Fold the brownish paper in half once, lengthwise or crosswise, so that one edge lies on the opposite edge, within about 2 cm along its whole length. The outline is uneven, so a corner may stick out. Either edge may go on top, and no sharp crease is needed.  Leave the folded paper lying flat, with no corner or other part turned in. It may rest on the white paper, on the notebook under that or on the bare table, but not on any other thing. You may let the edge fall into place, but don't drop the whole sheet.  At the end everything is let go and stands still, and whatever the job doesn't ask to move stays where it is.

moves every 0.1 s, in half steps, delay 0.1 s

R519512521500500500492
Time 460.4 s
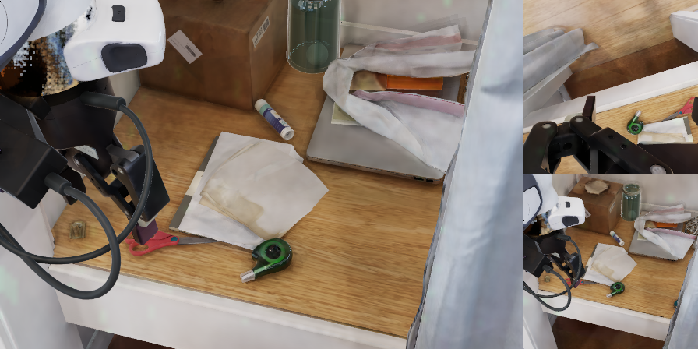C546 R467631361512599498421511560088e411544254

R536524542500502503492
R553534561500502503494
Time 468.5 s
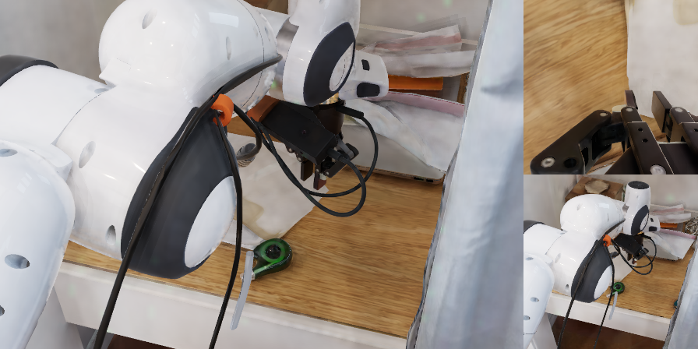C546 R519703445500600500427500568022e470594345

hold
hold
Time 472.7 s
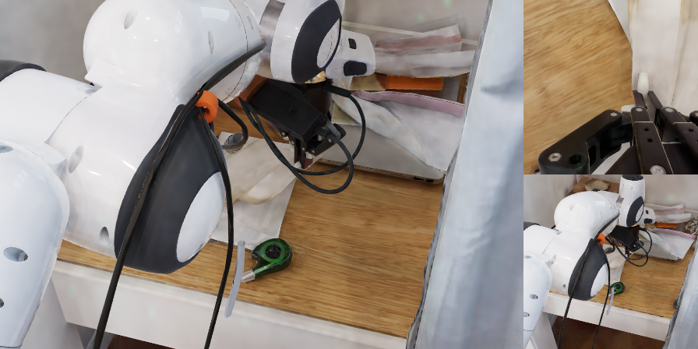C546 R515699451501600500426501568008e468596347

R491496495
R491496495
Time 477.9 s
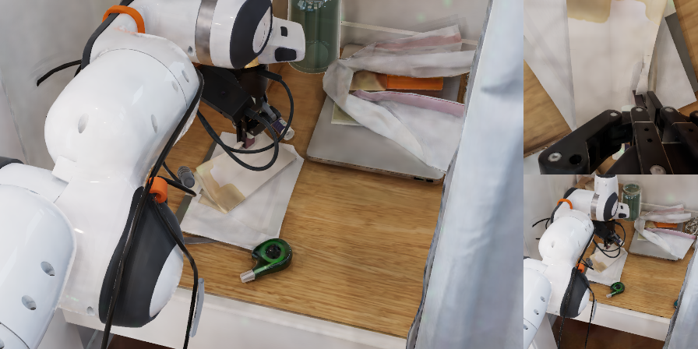C546 R493706470501600502427499568008e456628355

hold
hold
R500498500500500500514
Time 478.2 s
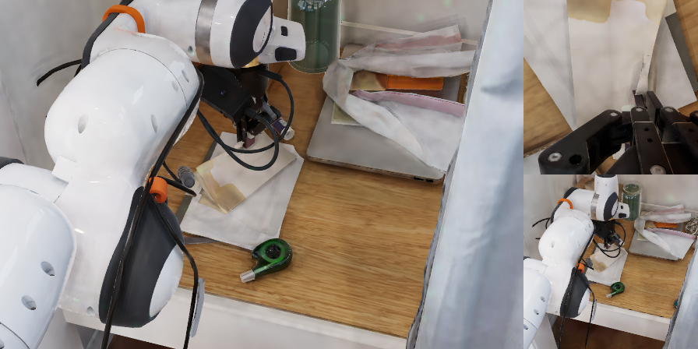C546 R494706470501600502427499568008e456628355

R500498500500500500514
R500494500500500500513
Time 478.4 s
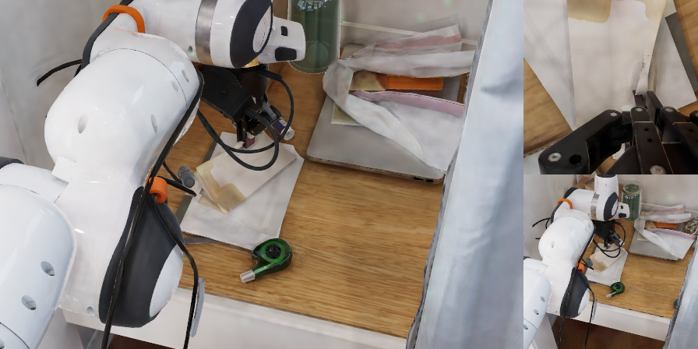C546 R494706470501600502427499568013e456628355

R500492500500500500505
R501468498
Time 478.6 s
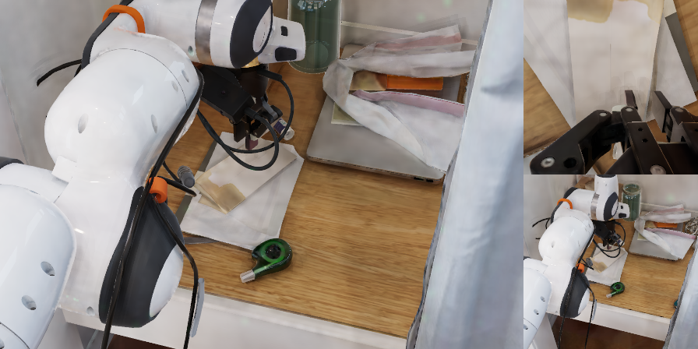C546 R494706470501600502427499568022e456628355

R500442497
R500416487500500500506e518350491
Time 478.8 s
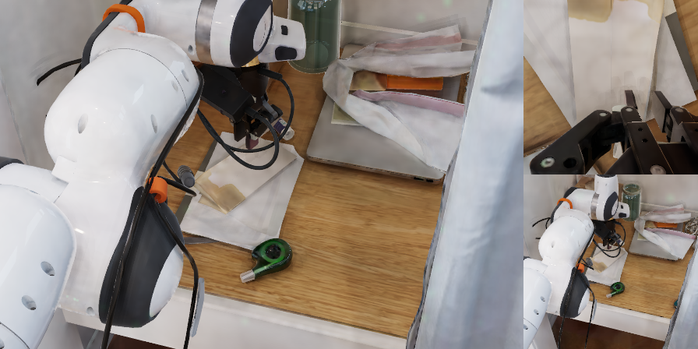C546 R494705470501600502427499569023e456628355

R499396479500500500506e522310482
R499384460499500502510e524280470
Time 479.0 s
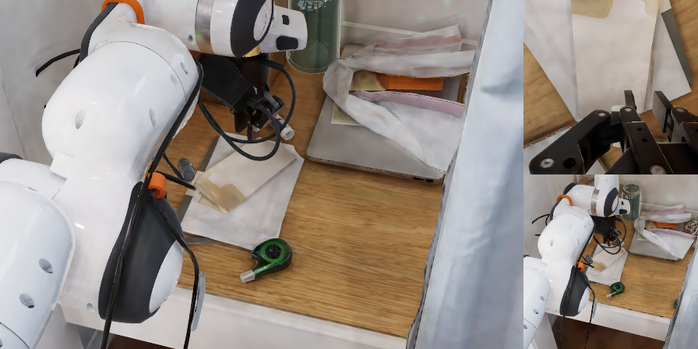C546 R494699471502600503427499569029e457623355

R497376443497500503506e523270459
R491378418493498505510
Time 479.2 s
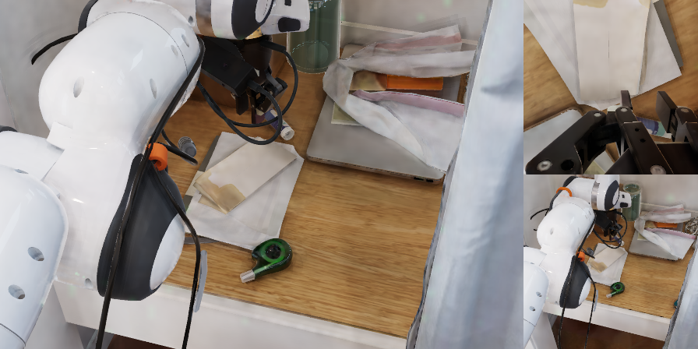C546 R497691473503600506428498569032e458615355

R476404399487498507506
R468458410488498508500
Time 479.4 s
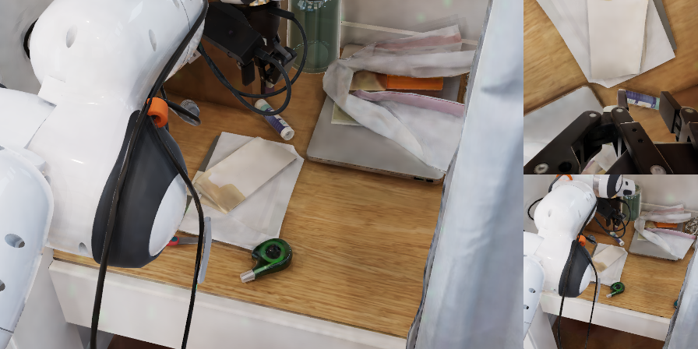C546 R499679470504600506428499569038e459602352

R466488434492498507500
R468502456498498506500
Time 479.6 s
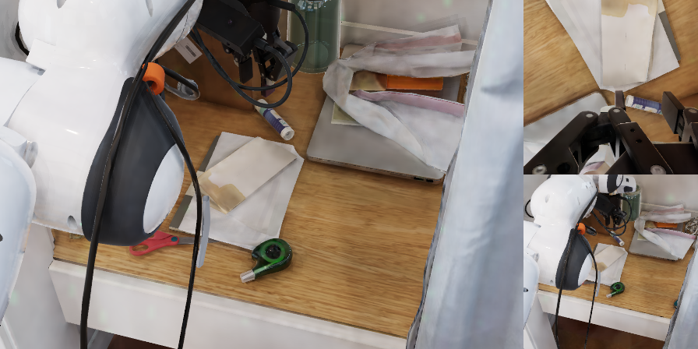C546 R498675465503600502428501569040e460594350

R473504473
R478502482
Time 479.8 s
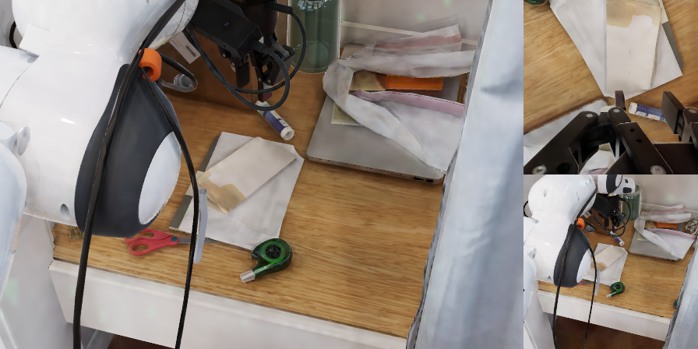C546 R497675462503600501427502569040e459590348

R482498488
R483500486
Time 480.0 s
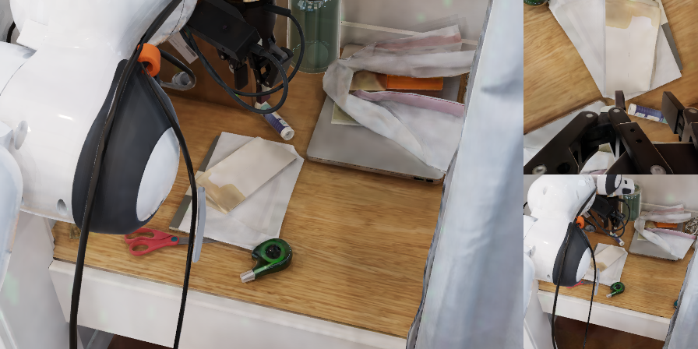C546 R497675462503600502427501569040e459589348

R481508482498500506500
R484520482496500505500
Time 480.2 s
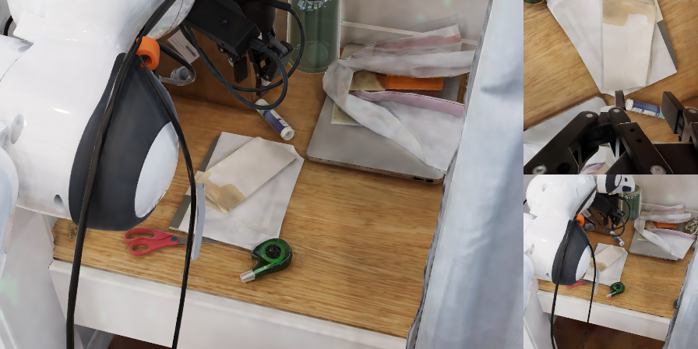C546 R496672462502600504427499569040e460586347

R489526486495498503500
R493524492
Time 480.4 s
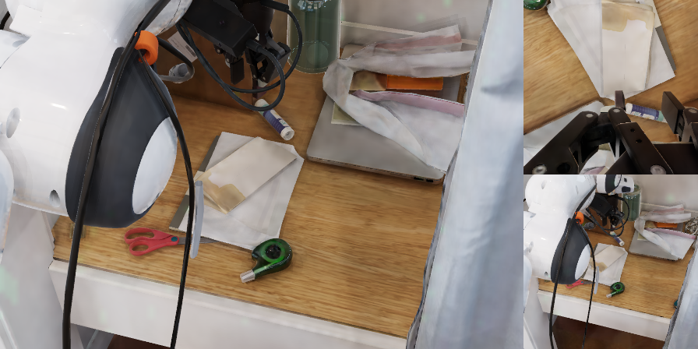C546 R495673460501600503427499569040e459585346

R498514499
R502506504
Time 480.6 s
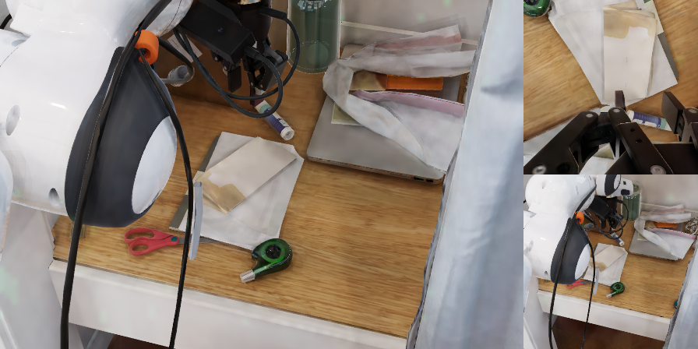C546 R494675459500600502427499569040e459585346

R504500508
R504500508
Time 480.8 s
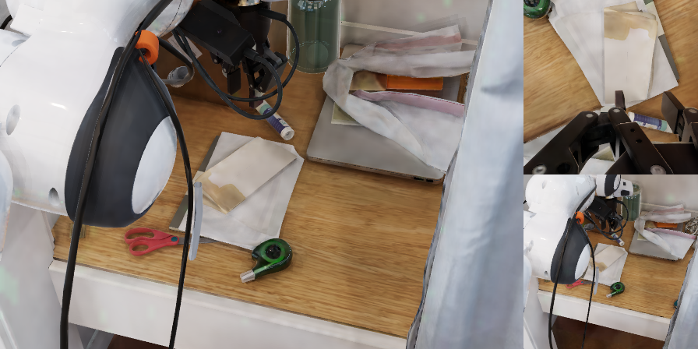C546 R494675459500600501427499569040e459585346

R504500508
R504500508
R504500508
R502502507
R503502505
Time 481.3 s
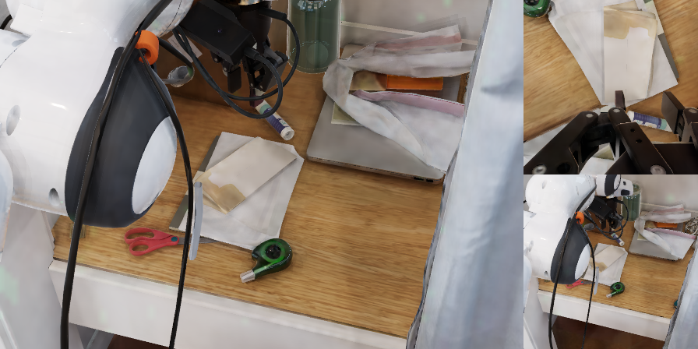C546 R494675460500600502427499569040e460585346

R500504503
hold
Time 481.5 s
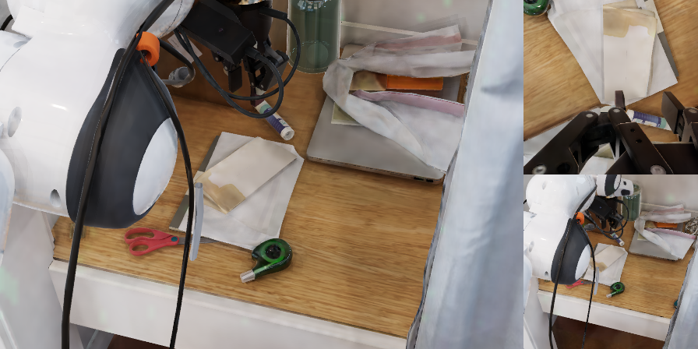C546 R495675460501600502427499569040e460585346

hold
hold
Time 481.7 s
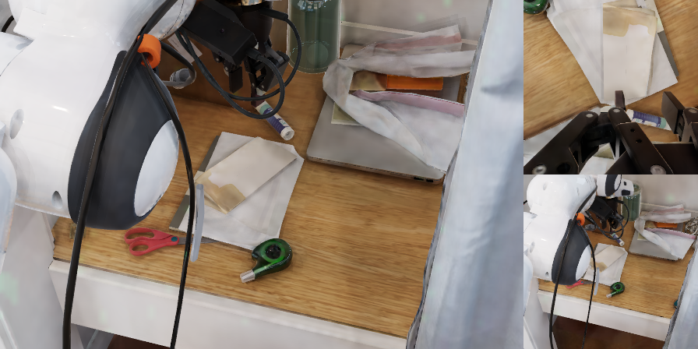C546 R495675460500600502427499568040e460586346

hold
hold
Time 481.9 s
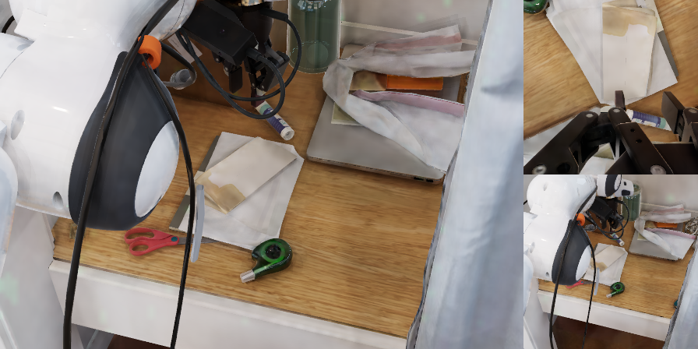C546 R495675461500600502427499568040e460586346

hold
hold
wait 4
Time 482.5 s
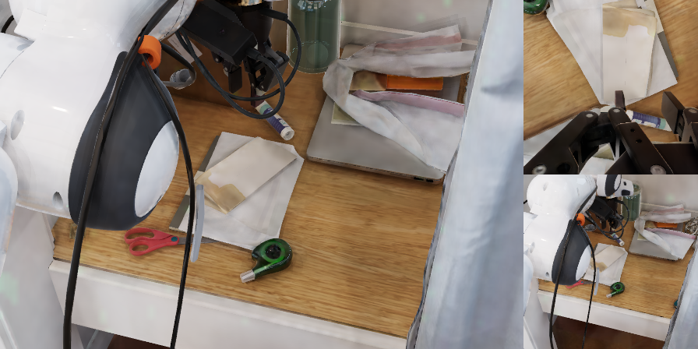C546 R495675460500600502427499568040e460586346

hold
hold
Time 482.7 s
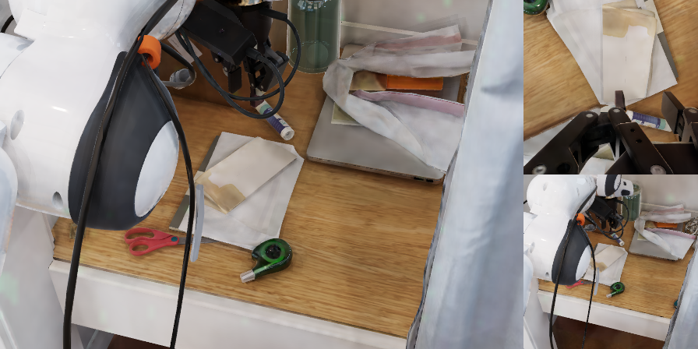C546 R494675460500600502427499568040e460586346

hold
hold
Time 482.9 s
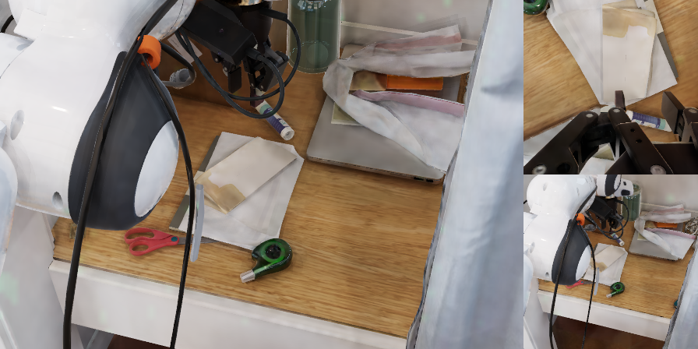C546 R494675460500600502427499568040e460586346

hold
hold
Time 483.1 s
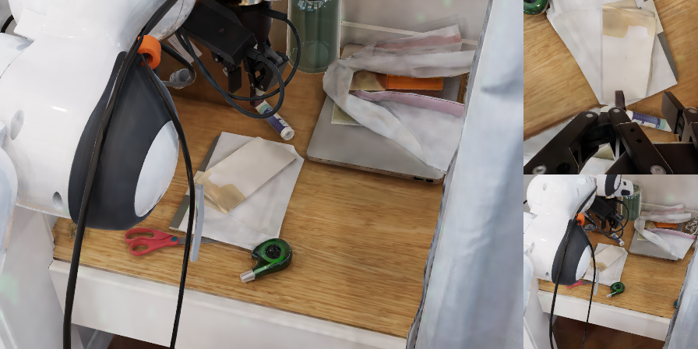C546 R494675460500600502427499568040e460586346

done
